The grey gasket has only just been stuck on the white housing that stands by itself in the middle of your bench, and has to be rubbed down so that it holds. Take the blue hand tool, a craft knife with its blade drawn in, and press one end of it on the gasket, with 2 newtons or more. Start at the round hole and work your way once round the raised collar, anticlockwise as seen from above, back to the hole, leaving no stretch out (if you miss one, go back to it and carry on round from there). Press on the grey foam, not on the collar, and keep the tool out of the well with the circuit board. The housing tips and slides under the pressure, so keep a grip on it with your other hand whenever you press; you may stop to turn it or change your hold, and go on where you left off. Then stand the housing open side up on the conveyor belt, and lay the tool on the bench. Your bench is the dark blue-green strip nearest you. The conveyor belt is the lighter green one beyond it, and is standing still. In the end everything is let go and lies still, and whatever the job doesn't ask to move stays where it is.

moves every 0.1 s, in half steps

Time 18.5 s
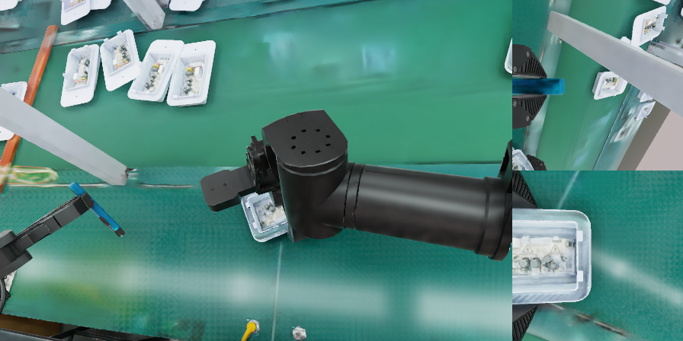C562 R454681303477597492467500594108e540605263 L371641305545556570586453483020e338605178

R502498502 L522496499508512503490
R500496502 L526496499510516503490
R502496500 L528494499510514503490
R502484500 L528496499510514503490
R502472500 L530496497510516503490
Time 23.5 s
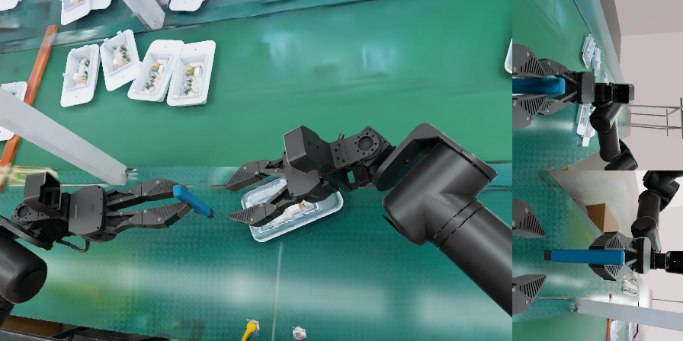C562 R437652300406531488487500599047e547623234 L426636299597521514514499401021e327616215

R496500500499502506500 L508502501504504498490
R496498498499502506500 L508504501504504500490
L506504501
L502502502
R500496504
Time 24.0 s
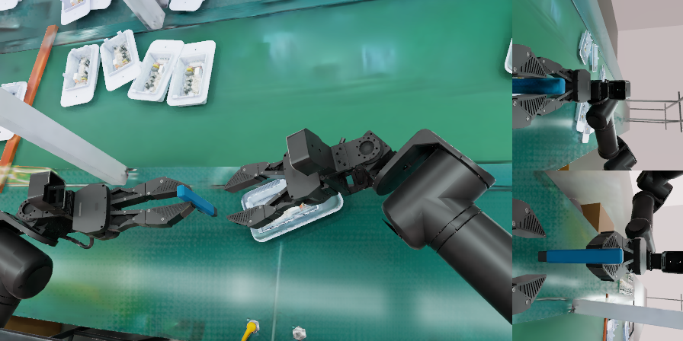C562 R436652300405528488488500599047e546624233 L427636299597520512512500401021e328617217

R500496504
R500498502
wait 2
R492500499
R484498498
R479498494
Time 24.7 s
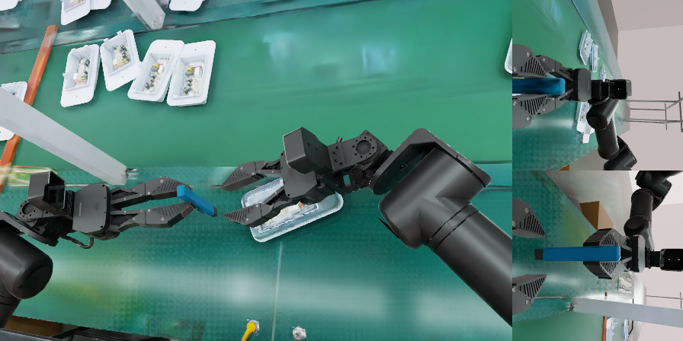C562 R435652300405528489489500599047e545624233 L427636299597520512512501401021e328617217

R483500494
R485500494500498500493
R483500496500498500493
R483500496500500500494
R485500496
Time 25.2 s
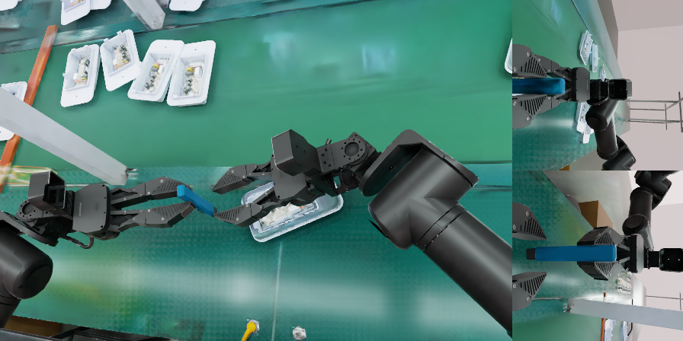C562 R431651300404527489489500599041e543625234 L427636299597520512512501401021e328617217

R487500493
R487500493
R487500493
R489500495
R489500495
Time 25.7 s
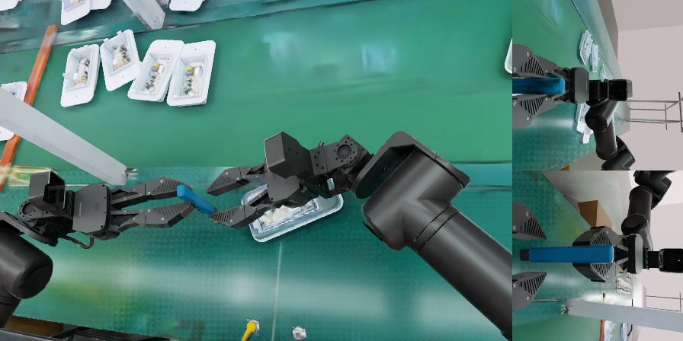C562 R429651300404527489489500599041e542625235 L427636299597520512512501401021e328617216

R489500495
R487500493
R487500495
R489500495
R489500495
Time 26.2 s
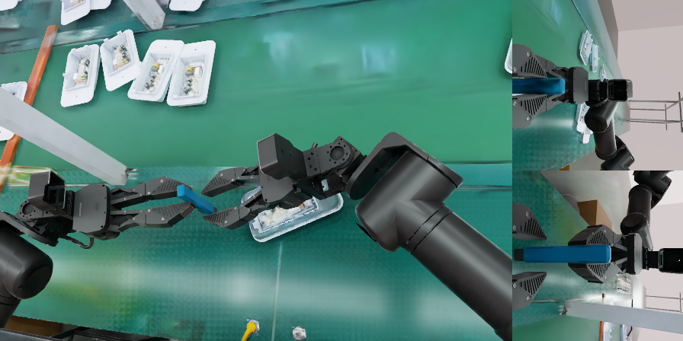C562 R427651299404527489489500599041e541626235 L427636299597520512512501401021e328617217

R489502495500498502492
R489500495500498502492
R493502495500498500462
R498502496500500500465
R498502496500500500476
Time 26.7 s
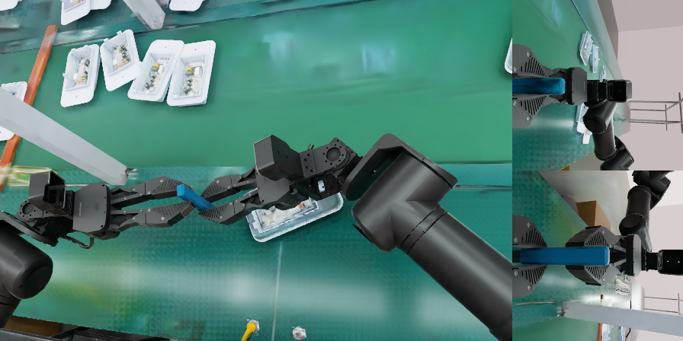C562 R425651299404527489488500599020e540626235 L427636299597520512512501401021e328617217

R498500498500500500481
R500500498500500500481
R500500498500500500481
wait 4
L500500500500500500529
L500500500500500500529
L500500500500500500526
L500500500500500500513
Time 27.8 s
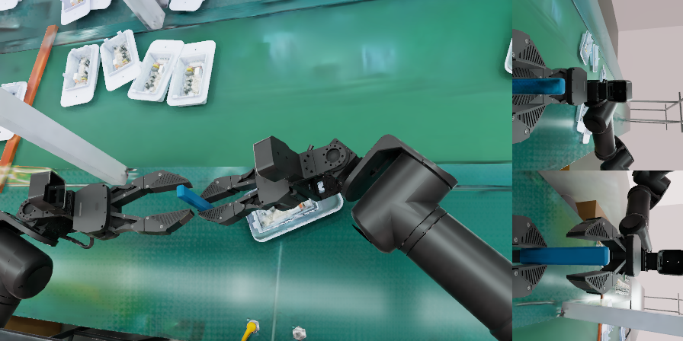C562 R425651299404527489488500599020e540626235 L427636299597520512512501401046e328617217

hold
hold
hold
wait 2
R512500503 L492502501500500500507
R523500505502500498490 L484504500500500500507
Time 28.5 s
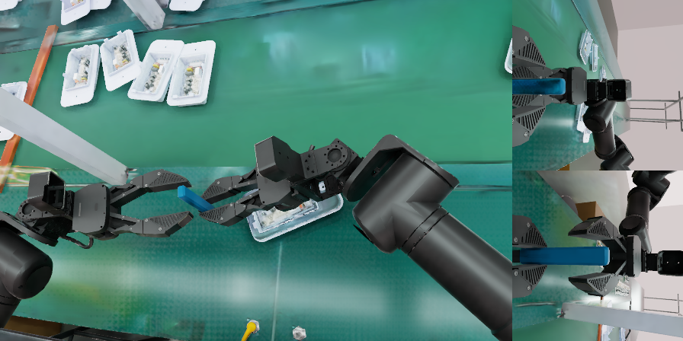C562 R426651298404527488488500599020e541626235 L426636299597520511511501401051e328617216

R529500509 L480506500498498500506
R529496509 L488510499498498500516
R529496509 L494516499500496502514
R531498508502502498490 L496522498500496502511
R531498508 L498522498498496502505
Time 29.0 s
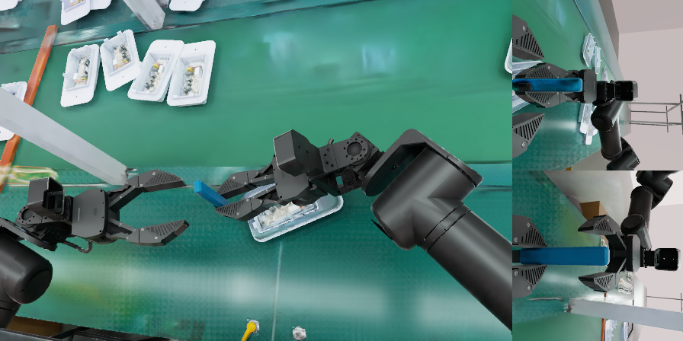C562 R433651300405528489488499599020e545624234 L424639298597520514514501401067e328617214

R531496508502502500490 L498522498
R525496509 L498518498498498502500
R527498509502502498490 L500520500498496502510
R529498509 L504522500498494502510
R531496508502502498490 L506524497498496502508
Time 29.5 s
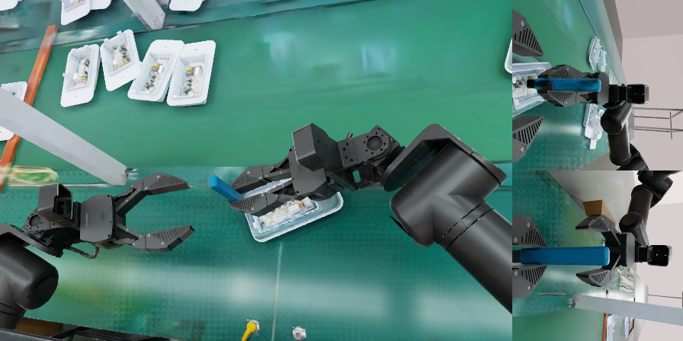C562 R439651301405529490489498599020e548622233 L425643298596522516517500401074e329618212

R531498508 L506524497498496504500
R531496506502502500490e507498487 L506524499
R525498507e505500487 L506518497498496502500
R525498509502502500490 L506518499500496502510
R529498509 L508522497500496502510
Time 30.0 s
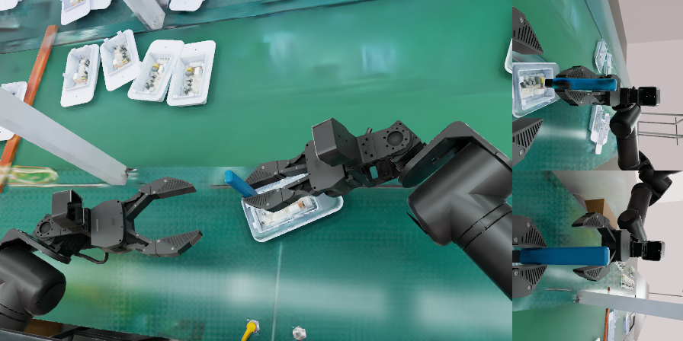C562 R447650303405530492490497599020e550621231 L427649297595524519520500402081e330619211

R533498508502502498490 L508522497498496502508
R531498508 L508524497498496502500
R531496508504502498490 L508524497498496502500
R527496509 L506520497498496502500
R527498507 L506520499498496504509
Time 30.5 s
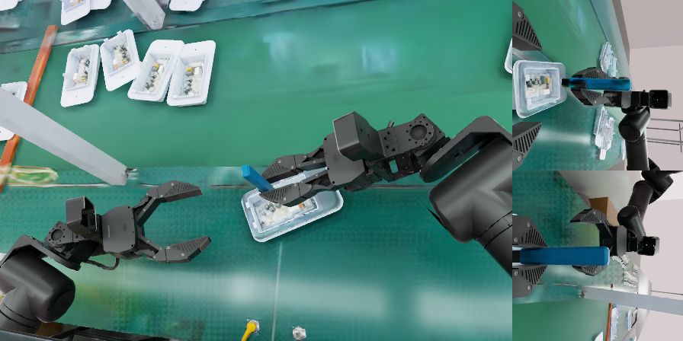C562 R454650304405531493491496600020e553619229 L429653297594526523523500403087e332620209

R529498507 L508522499498496504509
R531498508502502498490 L510522497498496502508
R531498510 L508522497
R531496508 L508524497498496502500
R527498509502502500490e503500492 L506520501
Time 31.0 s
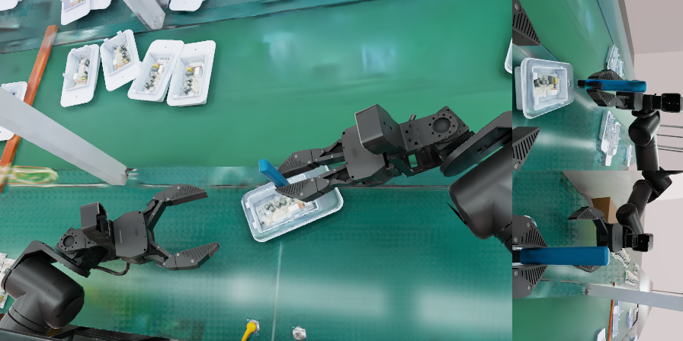C562 R461650306406532494492495600020e555617229 L431658296593528525526500404095e334622208

R525498507e503502490 L506518497500496502509
R523498507502502500490 L504518500500496504509
R523496507 L506518497498496502507
R523496507502502498490 L506516499
R519498506 L506514497498498502500
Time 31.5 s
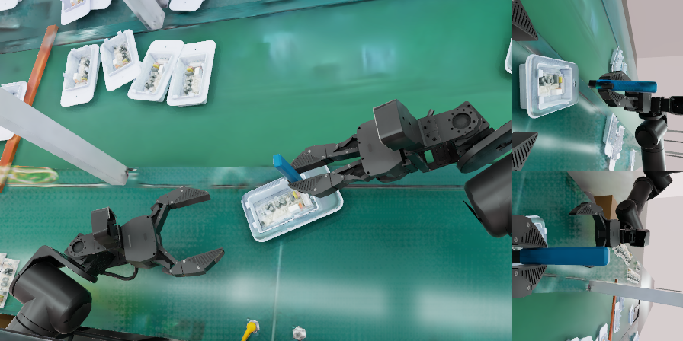C562 R466649307406533495493494600020e556616227 L433662296591530528529500404104e335623207

R517498504 L502514500
R517498504 L504510500500498502500
R517498506 L502510500
R515498506 L502510500
R513496505502502500490 L502512500500496502500
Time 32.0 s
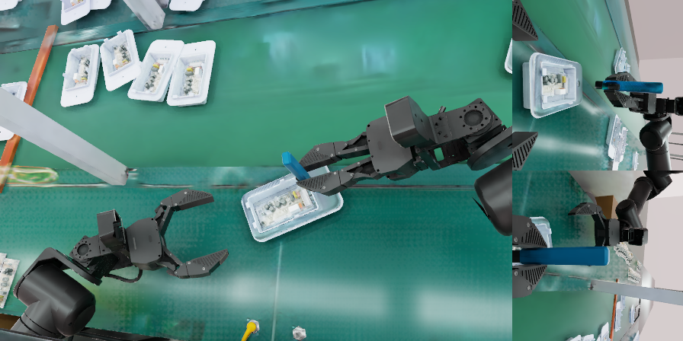C562 R469650307406533495493494600020e557616227 L434664296591531528530500405104e336623207

R509496505 L500508502
R508498503 L502506498498500500505
R509498505 L502508500498500500505
R513498505 L502510500
R513496505 L500510500
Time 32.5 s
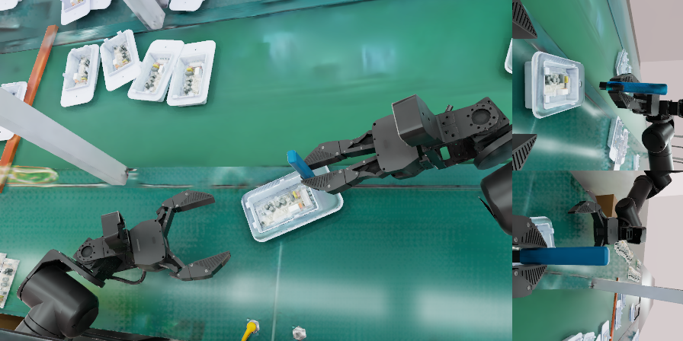C562 R471649308406533496494494600020e557615227 L435666296590531530531500405107e337624206

R511496505502502498490 L500508502500498502500
R511496505 L502508502
R511496505 L502508500
R510498503 L502508500500498502500
R513498505 L500510500
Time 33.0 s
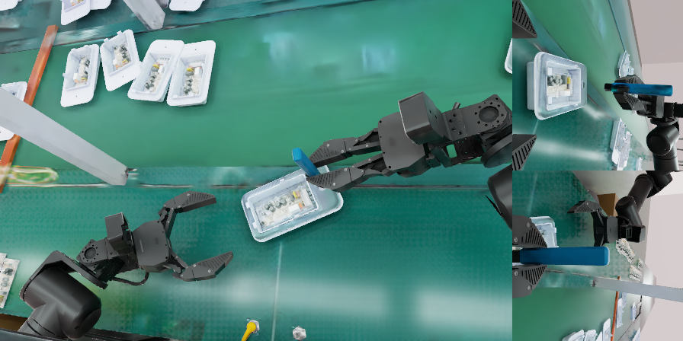C562 R473649308406534497494493600020e558614226 L435667296589532531533501405108e337624206

R508498503 L502506498
R504498504 L500504500
R502496504 L498504500
R502496502 L498504500
R502496502 L498504500
R502498502
hold
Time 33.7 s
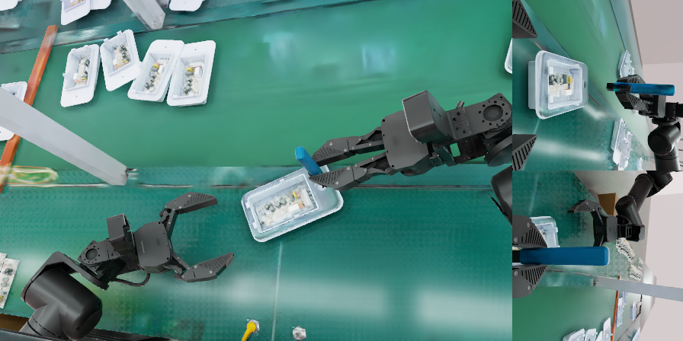C562 R474649309406534497494493600020e558614226 L435668296589532531533501405108e338625206

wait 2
L513510507
L526522513
L538526518
L540524517
L536518514
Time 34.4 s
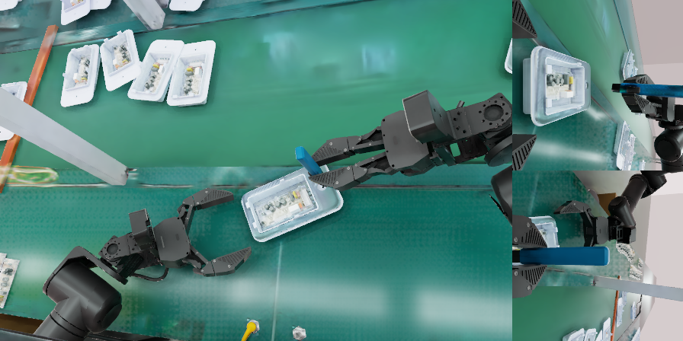C562 R474649309406534497494493600020e558614226 L443673299589533531533501406108e343630209

L519510508
L515508506
L517510508
L519510508
L515508506
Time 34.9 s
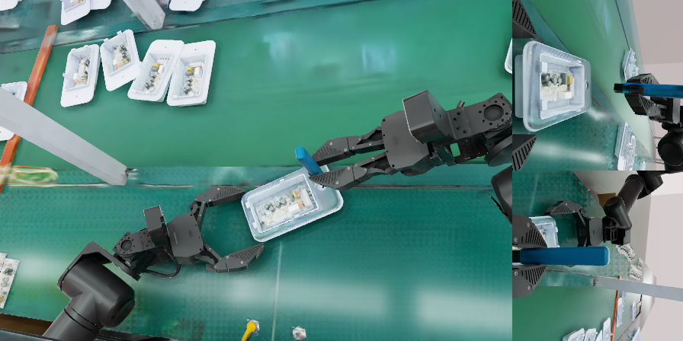C562 R474649309406534497494493600020e558614226 L447676300589532531533501406108e346633212

L511506505
L511506505
L509506505
L506504503500498500460
L502502502500498500460
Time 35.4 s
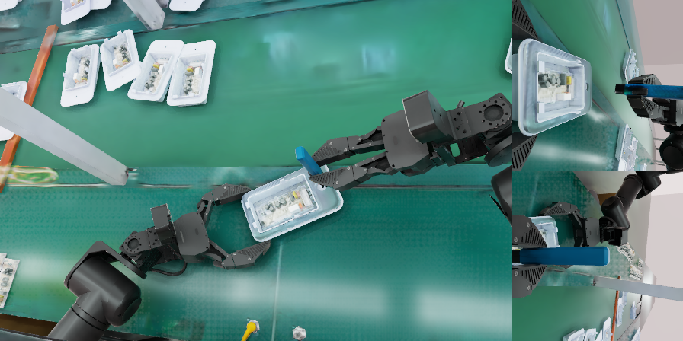C562 R474649309406534497494493600020e558614226 L449677301589532532533501406103e348634212

L500500500498500500460
L500500498498500500460
L500500498500500500460
L500500498500500500460
L500504500
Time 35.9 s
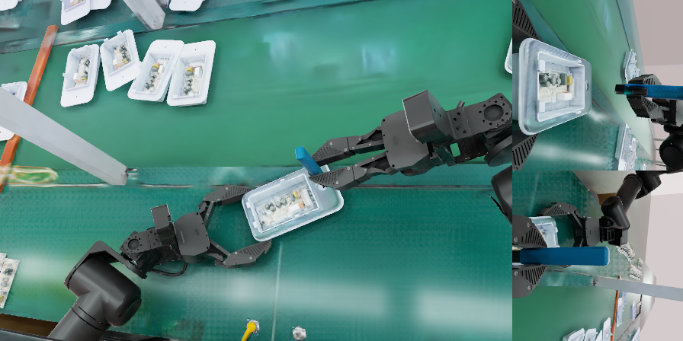C562 R474649309406534497494493600020e558614226 L449677301589532532534500406101e348634212

L500506500
L500508500
L500510500
L500510500
L498510500
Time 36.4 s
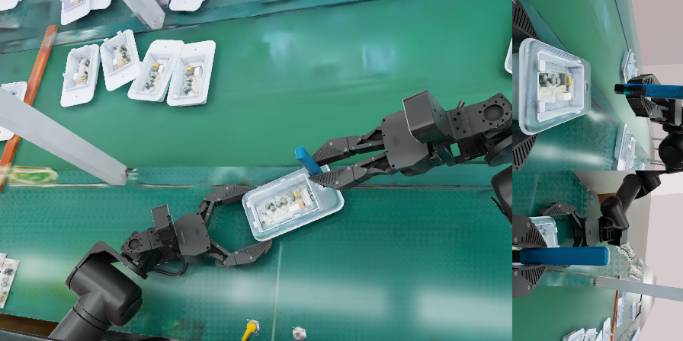C562 R474649309406534497494493600020e558615226 L449677301589532532533501406101e348634212

L498510500
L498510498
L498510498
L498508500
L498508500
L498508500
L498508500
L498508500
L498508498
L498508498
L498508500
R496510500e488516497 L498508500
R492534501e463542490 L498508498
R490540501e456550487 L498508498
R494520501e475528489 L498508500
L498508500
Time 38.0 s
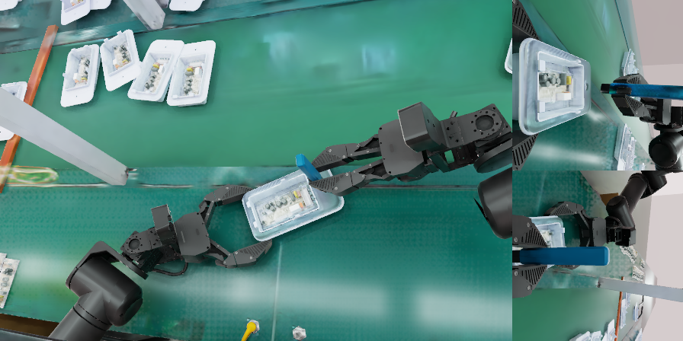C562 R473655309406534497494493600020e552621225 L449677301589532532533501406101e348634212

L498508498
L498508498
L498508500
L498508500
L498508498
L498508498
L498508500
L498508500
L498508498
L498508498
L498508500
L498508500
R500512500 L498508498
R500524500500502500490 L498508498
R500522500 L498508500
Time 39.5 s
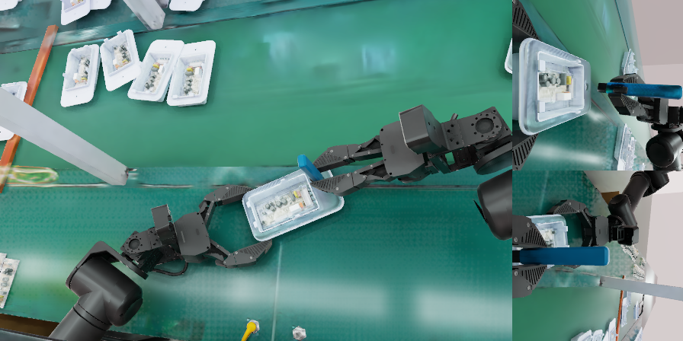C562 R473657309406534498495493600020e551622225 L449677301589532532533501406101e348634212

R498524498 L498508500
R496528500 L498508498
R496524498 L498508498
R496514500 L498508500
R498512504 L498508500
